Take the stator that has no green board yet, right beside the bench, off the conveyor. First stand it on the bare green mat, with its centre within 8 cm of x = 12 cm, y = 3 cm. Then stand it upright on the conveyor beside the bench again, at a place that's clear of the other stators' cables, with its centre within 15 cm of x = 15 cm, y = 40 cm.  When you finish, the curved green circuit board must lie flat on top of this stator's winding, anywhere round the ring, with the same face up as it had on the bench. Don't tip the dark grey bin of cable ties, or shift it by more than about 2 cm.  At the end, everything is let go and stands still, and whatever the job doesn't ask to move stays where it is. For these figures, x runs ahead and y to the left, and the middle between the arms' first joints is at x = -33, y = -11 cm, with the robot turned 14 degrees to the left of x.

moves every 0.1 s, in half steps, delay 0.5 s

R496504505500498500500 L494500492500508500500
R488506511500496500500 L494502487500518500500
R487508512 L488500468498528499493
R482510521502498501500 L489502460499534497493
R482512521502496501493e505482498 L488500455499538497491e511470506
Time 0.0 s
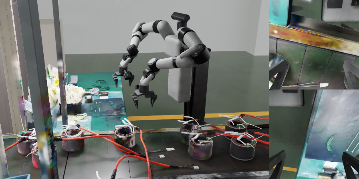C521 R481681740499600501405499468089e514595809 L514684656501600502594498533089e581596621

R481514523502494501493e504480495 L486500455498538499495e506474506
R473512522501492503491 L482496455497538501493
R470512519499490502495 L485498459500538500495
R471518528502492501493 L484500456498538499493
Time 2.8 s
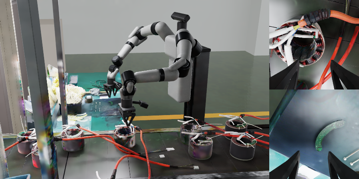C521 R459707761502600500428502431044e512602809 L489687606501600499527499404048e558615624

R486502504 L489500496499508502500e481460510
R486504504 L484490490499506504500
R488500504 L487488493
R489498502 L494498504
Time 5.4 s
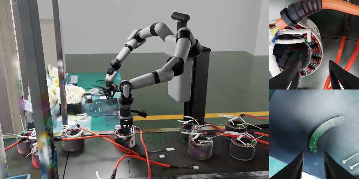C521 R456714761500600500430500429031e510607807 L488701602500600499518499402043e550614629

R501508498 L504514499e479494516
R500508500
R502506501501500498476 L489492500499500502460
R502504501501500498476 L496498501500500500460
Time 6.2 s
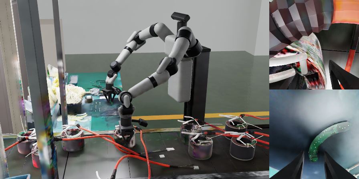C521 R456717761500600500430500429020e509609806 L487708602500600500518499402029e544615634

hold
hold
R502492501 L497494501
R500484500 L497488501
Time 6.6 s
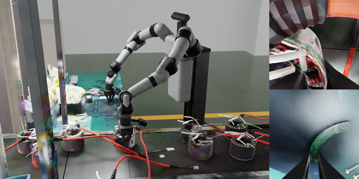C521 R456717761500600500430500429013e509609806 L487708602501600499518499402026e544615634

R501474503 L499484502
R499466502 L500480500
R501462503 L497472501
R506464502 L496466499e500472500
R508464503 L493458495e500468500
R509464505 L483452494
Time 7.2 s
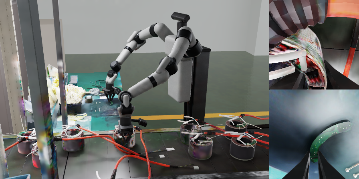C521 R456715761499600500430499429013e510608806 L487708603501600500518499402026e544615634

R507466505 L479446488498500506490
R508468503 L475440487495500507490
R508474501 L471438487497500508490
R509478503 L472440488497500508490
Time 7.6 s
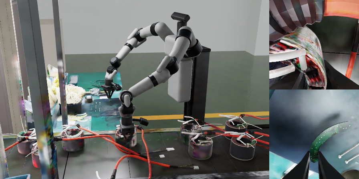C521 R455708761498600500430499428013e511604808 L490708604503600501518500402026e545613633

R509488503 L474448491499500508490
R509498503 L476456491499500508490
R510502501 L476460489498500506490
R510504501 L476460489498500506490
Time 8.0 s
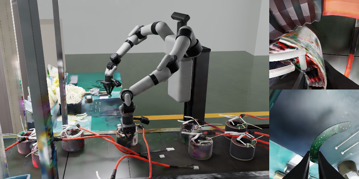C521 R455701761498600500430499429013e512600809 L491706604504600501518500402026e546612633

R510504501 L476460491497500508490
R510504501 L476458491499498508490
R508502501 L477464492498500506490
L487478495
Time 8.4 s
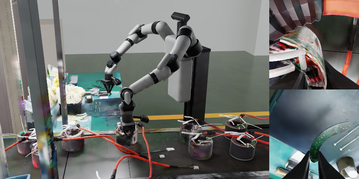C521 R454699761498600500430499429013e513598809 L490704604504600501518500402026e546610632

L496494501
hold
hold
hold
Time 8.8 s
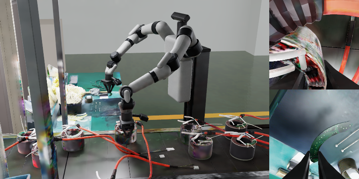C521 R455700761499600500430500429013e513598809 L488700603501600500518499402026e546609632

hold
hold
R500498494500506500490 L498498512500496500490
R502494488500512500490 L495494521500494500490
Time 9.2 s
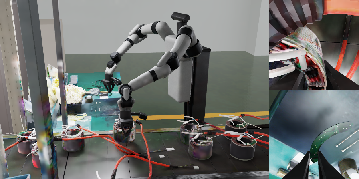C521 R456700761500600500430500429013e513598809 L487699602501600499518499402026e546608632

R503492480500520500490 L488482540499490502490
R503490473500522500490 L482472551497486501490
R502490471498522499490 L479464558497484501490
R503490469498520499490 L477464560497484501490
R502492477500518500490 L481470548497486501490
R503492473499518502490 L479474548497486503490
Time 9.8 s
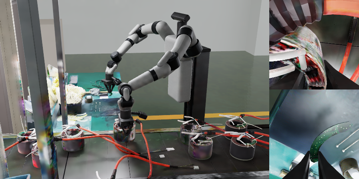C521 R456699760500600501424500435013e513598809 L487699607501600501523500403026e547606632

R504492472500520500490 L479474552495484502490
R503494473500516500490 L480476550497486501490
R501492473497518501490 L475478559499486502490
R501490473497522501490 L473482565499482504490
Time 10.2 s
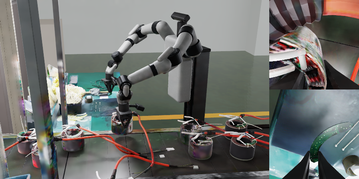C521 R457697756500600500415501448013e512598808 L484694621503600502533501406026e549601631

R499490474499516504490 L478486556499486504490
R494488468499516504490 L480492561499486502490
R494486468499522504490 L480498563498482499490
R494486470497518503490 L482502551498484499490
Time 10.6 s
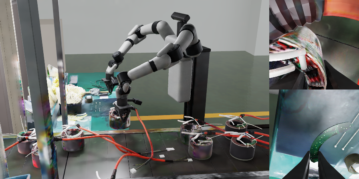C521 R458696752502600501408502460013e511599807 L482691630502600500544499410026e549597632

R494486470497516503490 L481506559500486500490
R493486472499520504490 L478510568499484502490
R493488472498518506490 L479510565499486502490
R495488466499516504490 L481514570500488500490
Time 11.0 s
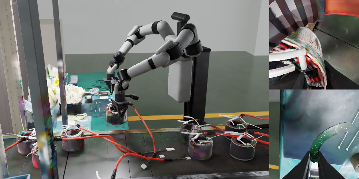C521 R460694748502600502403503474013e509601805 L479691642501600500554499416026e549595633

R496490471499520504490 L483522571501484498490
R496492471497518503490 L486524563501484498490e482528508
R498490470497520503490 L491532567501486498490
R498488470499526502490 L488536568501486498490
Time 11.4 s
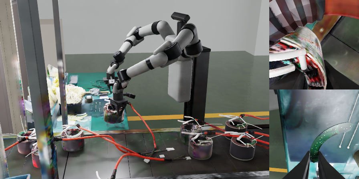C521 R460692744502600501401502486013e507602803 L475693652500600500563500422026e547596635

R497490471499516502490 L488522551500492500490
R500492470499516502490 L493522542503496499490
R499490472499524504490 L495530532501496498490
R499492474497516503490 L495526521
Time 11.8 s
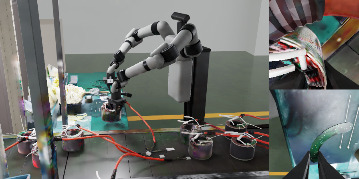C521 R460690740501600501400501501013e504605800 L473698663501600499571499430026e543599637

R504496472497516501490 L498526516
R501494473500524500490 L496526511
R499494474497516501490e488524479 L497520509
R502496475497512501490e488502479 L498514512
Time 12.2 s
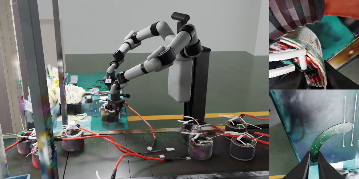C521 R460688736500600501401500517013e502610797 L471703670501600500575500434026e540604639

R495494485501518503490 L495512513
R492488480501516504490 L496516511
R492488482499510504490 L500516513
R493492491499508502490 L502514511
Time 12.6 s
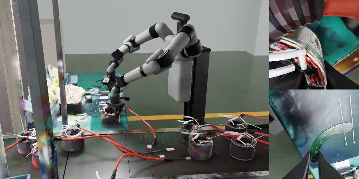C521 R462687730501600499404502528013e500616793 L471707670502600499576498434026e539607640

R490494492501510503490 L504516514
R491492488501510503490 L504516512
R494492487499510502490 L504516512
R493492489499510504490e493470489 L506518513
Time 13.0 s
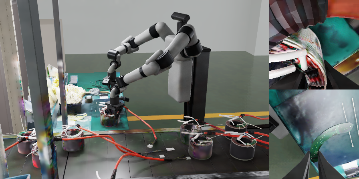C521 R463686727502600499407502537013e498617790 L470708670501600500576499435026e539608640

R492496493501508504490e493456489 L506518513
R488492498502504505490 L509518512
R484490498 L509518512
R492498497 L509516510
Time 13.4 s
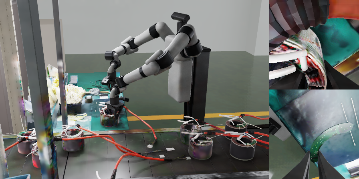C521 R463685726502600500410502543013e497616788 L470708670500600500576499435026e538608641

R494500498 L509516510
R494500498 L508512507
R500500500 L500500500500500500490
L500500500
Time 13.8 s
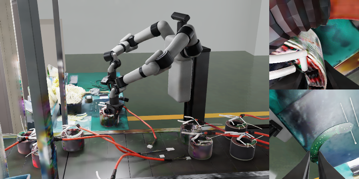C521 R463684725501600500411500546013e496612787 L469708671500600499575500434026e538608641

R503502503
L502502501
hold
L502502501500500500521
L502502501500500500521
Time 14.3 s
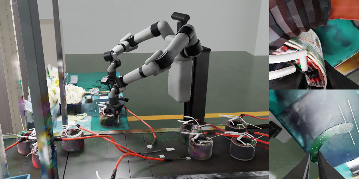C521 R463685725500600500411500546013e496612786 L468708671499600499575500434026e538608641

L504502501500500500519
L515508493498500495500
L514510490498500495500
L512508491
L510506491
